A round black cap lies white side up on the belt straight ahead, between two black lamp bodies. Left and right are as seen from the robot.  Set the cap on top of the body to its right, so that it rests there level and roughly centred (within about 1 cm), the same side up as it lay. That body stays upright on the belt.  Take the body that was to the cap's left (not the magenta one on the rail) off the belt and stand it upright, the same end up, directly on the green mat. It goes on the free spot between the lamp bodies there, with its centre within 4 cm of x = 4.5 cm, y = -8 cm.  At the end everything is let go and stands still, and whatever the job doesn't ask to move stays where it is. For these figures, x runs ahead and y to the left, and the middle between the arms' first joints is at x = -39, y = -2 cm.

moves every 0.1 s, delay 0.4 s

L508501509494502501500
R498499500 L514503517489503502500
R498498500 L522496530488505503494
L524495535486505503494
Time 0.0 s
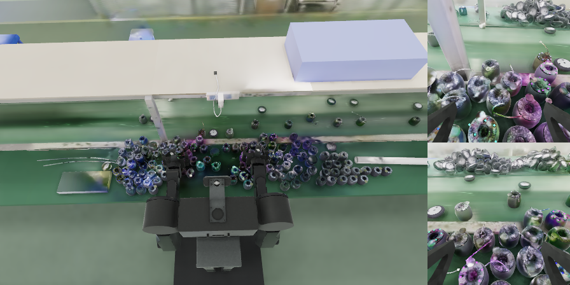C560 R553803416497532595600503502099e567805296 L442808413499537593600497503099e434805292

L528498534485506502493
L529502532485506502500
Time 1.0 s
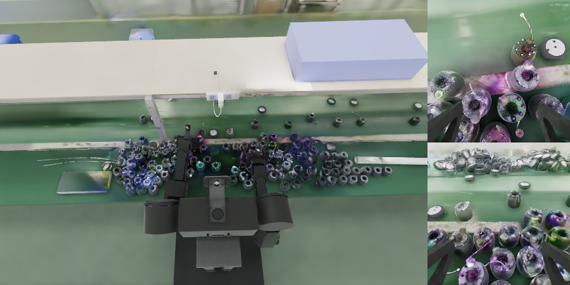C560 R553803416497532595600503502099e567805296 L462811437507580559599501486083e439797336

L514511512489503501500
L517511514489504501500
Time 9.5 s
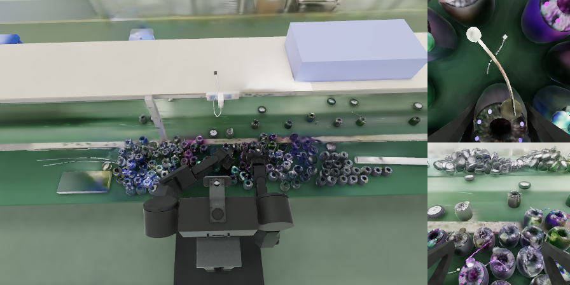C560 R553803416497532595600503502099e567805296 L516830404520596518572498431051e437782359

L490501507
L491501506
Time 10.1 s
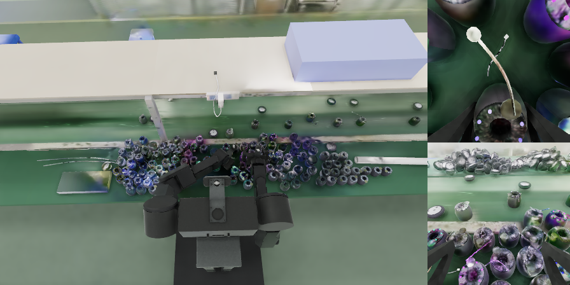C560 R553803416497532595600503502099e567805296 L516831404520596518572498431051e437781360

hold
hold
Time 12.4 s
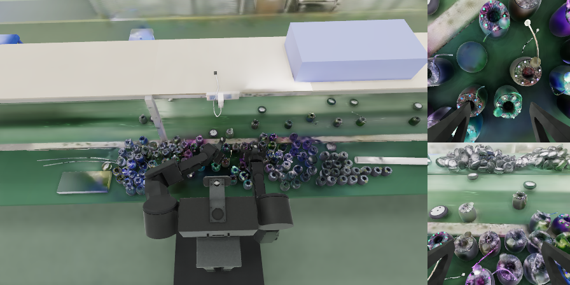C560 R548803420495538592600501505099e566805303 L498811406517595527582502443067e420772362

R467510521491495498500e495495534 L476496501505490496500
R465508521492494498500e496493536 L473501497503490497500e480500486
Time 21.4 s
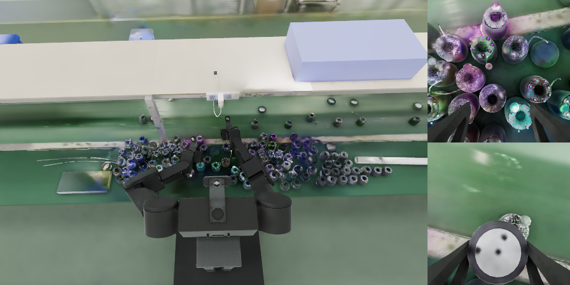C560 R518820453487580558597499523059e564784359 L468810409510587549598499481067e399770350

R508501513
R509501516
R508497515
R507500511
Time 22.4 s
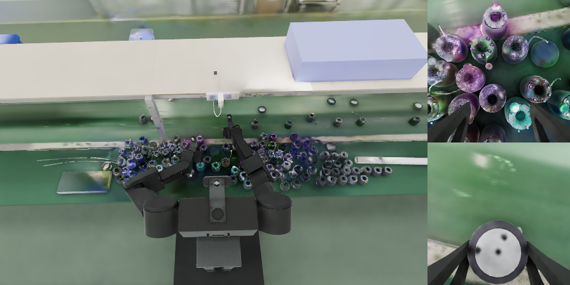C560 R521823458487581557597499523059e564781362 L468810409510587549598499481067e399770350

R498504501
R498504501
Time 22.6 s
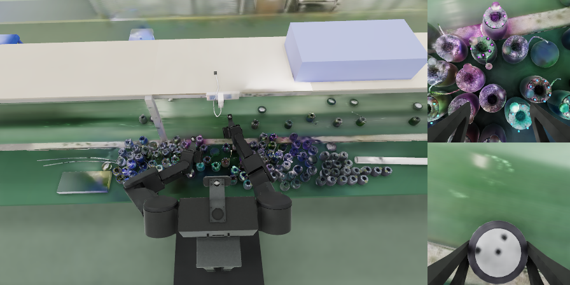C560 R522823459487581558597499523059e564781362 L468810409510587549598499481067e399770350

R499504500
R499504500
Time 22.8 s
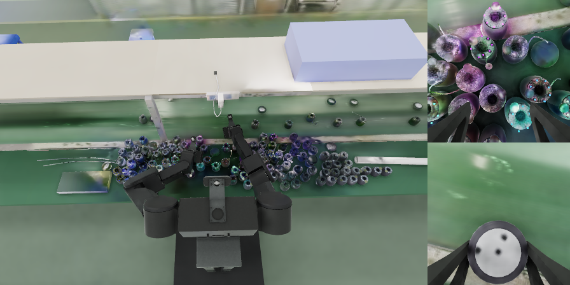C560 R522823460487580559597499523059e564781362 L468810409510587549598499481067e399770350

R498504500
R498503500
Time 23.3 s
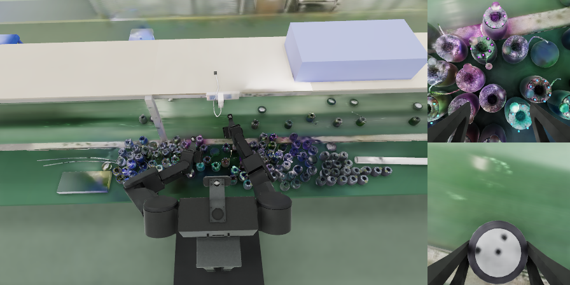C560 R522823460487580559597499523059e564781363 L468810409510587549598499481067e399770350

hold
hold
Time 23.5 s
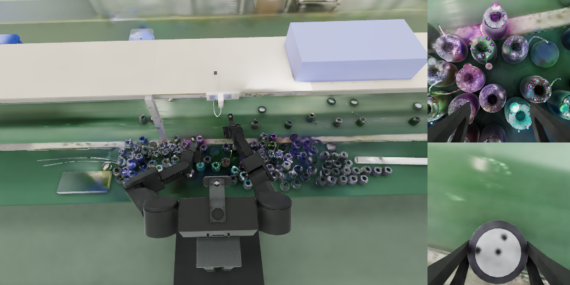C560 R522823460487580559597499523059e564780363 L468810409510587549598499481067e399770350

R499500500500500500524
R499500500500500500524
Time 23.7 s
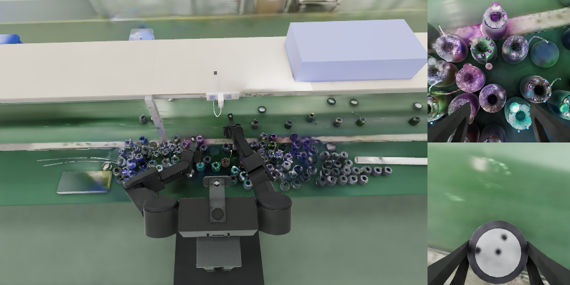C560 R523823461487580559597499522059e564780363 L468810409510587549598499481067e399770350

R498499500500500500518
R497497500
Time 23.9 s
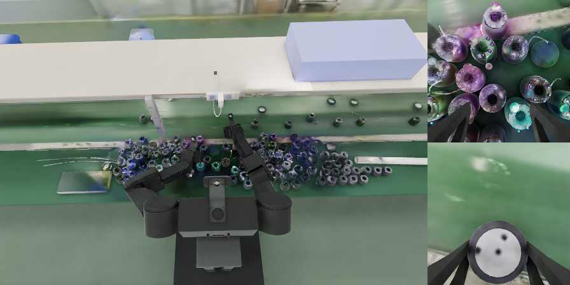C560 R523823461487580559597499522059e564780363 L468810409510587549598499481067e399770350

R497497500
R497497501
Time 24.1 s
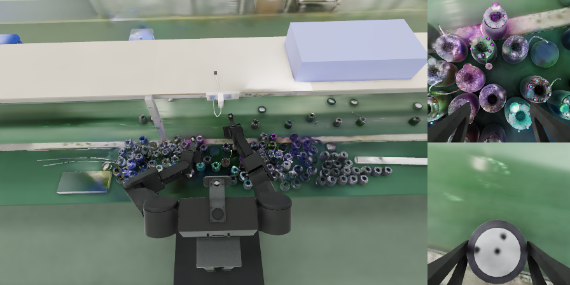C560 R523824461488581558598499522080e564780363 L468810409510587549598499481067e399770350

R498498500
R500490494
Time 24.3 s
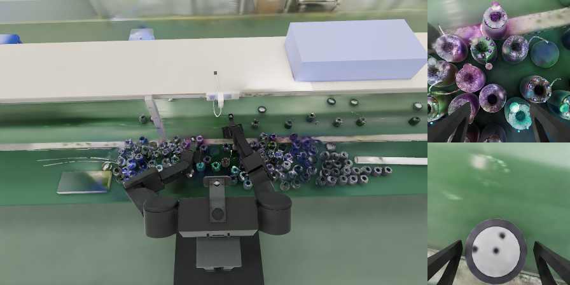C560 R523824460488581558598499522081e564780363 L468810409510587549598499481067e399770350

R502482488
R507472481
R517468475
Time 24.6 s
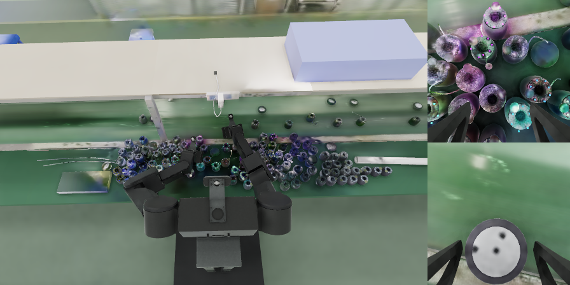C560 R523824460488581558597499522081e564780363 L468810409510587549598499481067e399770350

R523473478503500499500
R521479484504500499500
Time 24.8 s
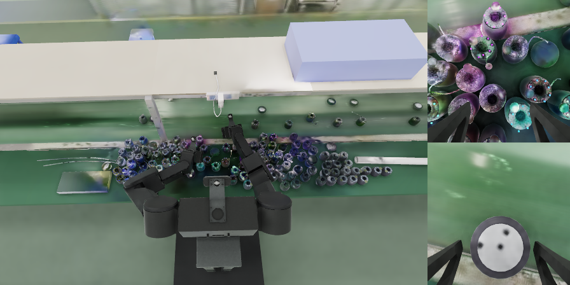C560 R521821458486581556597500523081e565781362 L468810409510587549598499481067e399770350

R518486488
R517490490
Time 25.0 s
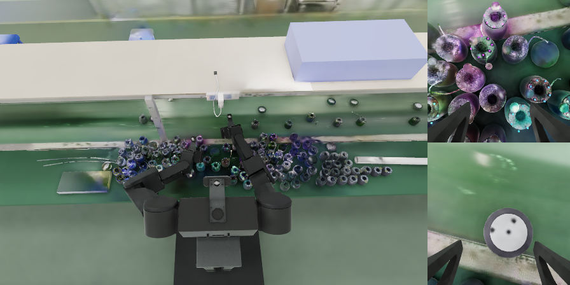C560 R521818454486582555597501523081e567783360 L468810409510587549598499481067e399770350

R515493493
R514494494
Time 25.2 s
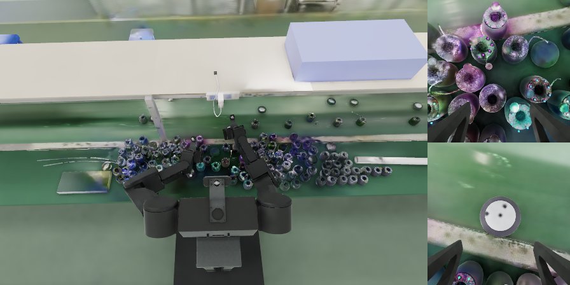C560 R525812449486581557597500524081e572785356 L468810409510587549598499481067e399770350

R513496494
R513497494
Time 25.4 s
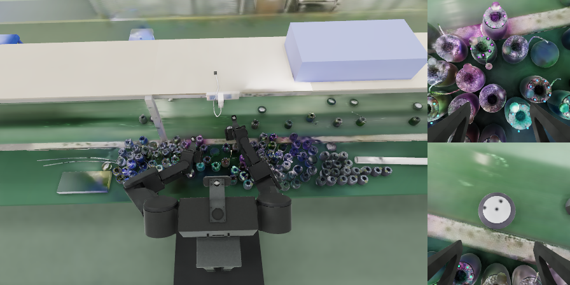C560 R527811448486581557597500524081e574785354 L468810409510587549598499481067e399770350

R514498495
R514498495
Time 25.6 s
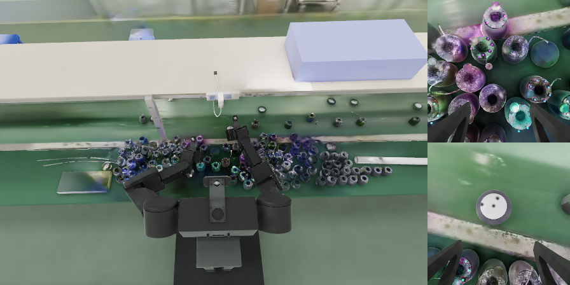C560 R528809446486581558597500524081e575786353 L468810409510587549598499481067e399770350

R513498494
R511499496
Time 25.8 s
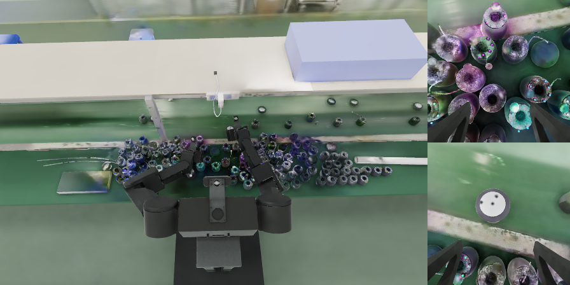C560 R529808445486580558597500524081e576786352 L468810409510587549598499481067e399770350

R508500498
R507500499
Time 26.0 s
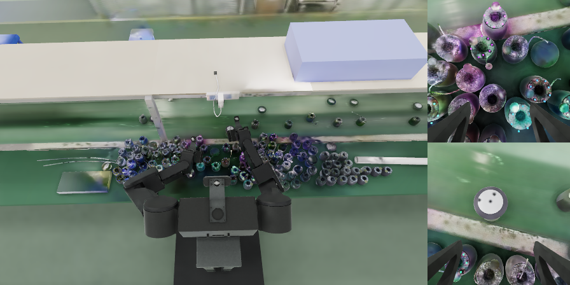C560 R531808444486580558597499524081e577786351 L468810409510587549598499481067e399770350

R507500499
R507500499
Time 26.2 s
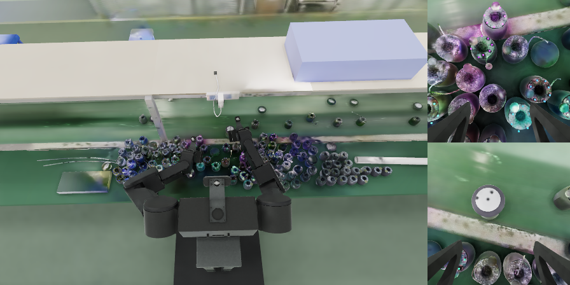C560 R532808443486580558597499524081e578787351 L468810409510587549598499481067e399770350

R506501499
R504501499
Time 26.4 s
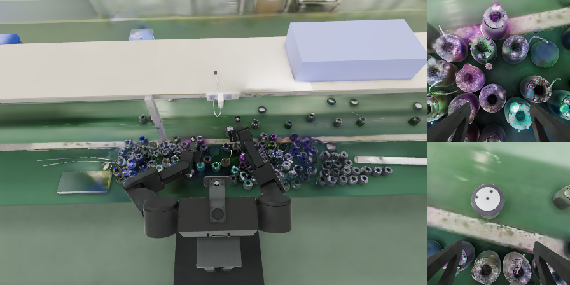C560 R532808443486580558597499524081e578787350 L468810409510587549598499481067e399770350

hold
hold
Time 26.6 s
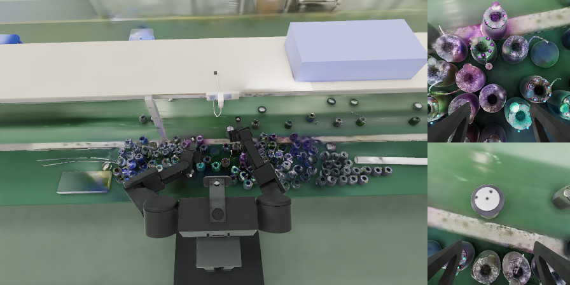C560 R533807443487580558597499523081e579787350 L468810409510587549598499481067e399770350

hold
hold
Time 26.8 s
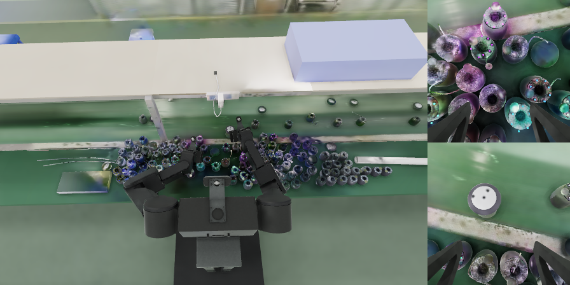C560 R533808443487580558597499523081e579787350 L468810409510587549598499481067e399770350

hold
hold
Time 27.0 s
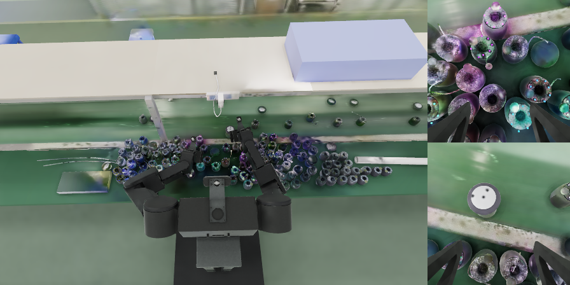C560 R533808443487580558597499523081e579787350 L468810409510587549598499481067e399770350

hold
hold
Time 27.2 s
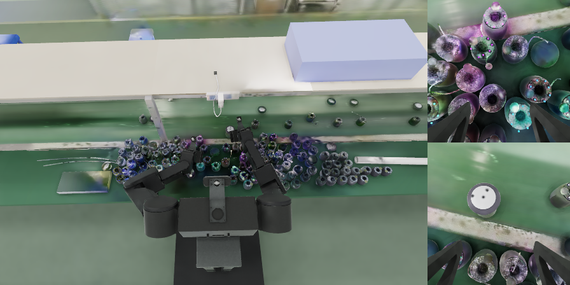C560 R533808443487580558597499523081e579787350 L468810409510587549598499481067e399770350

hold
hold
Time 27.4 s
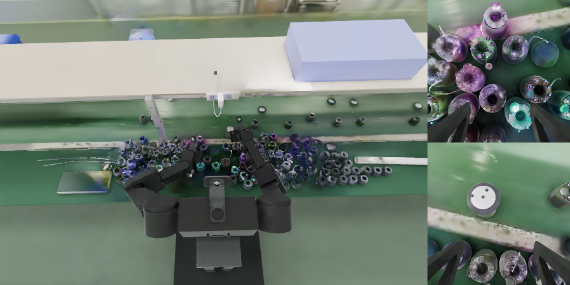C560 R534808443487580558597499523081e579787350 L468810409510587549598499481067e399770350

hold
hold
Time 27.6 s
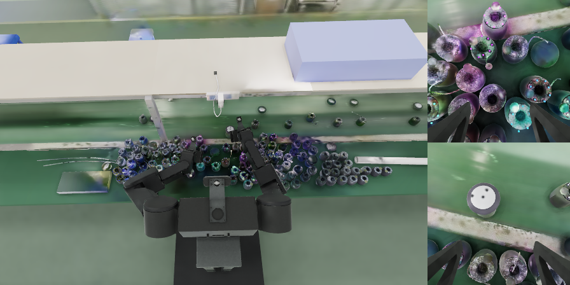C560 R534808443487580558597499523081e579787350 L468810409510587549598499481067e399770350

hold
hold
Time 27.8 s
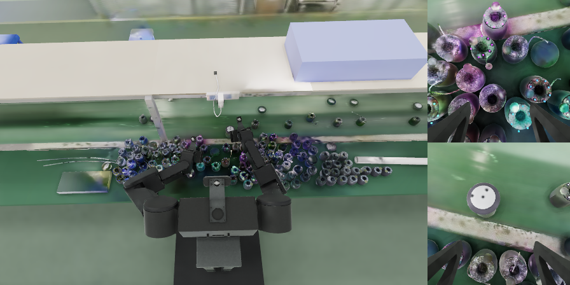C560 R534808443487580558597499523081e579787350 L468810409510587549598499481067e399770350

done
